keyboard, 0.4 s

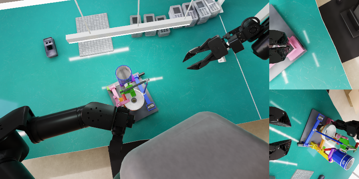R 239 640 302, -70 68 -23, -59 -37 72, 32. L -36 803 63, 6 100 7, -97 4 24, 0. Camera 861, 0 96 27, 100 0 0

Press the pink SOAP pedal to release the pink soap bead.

L> a1 f3 s1
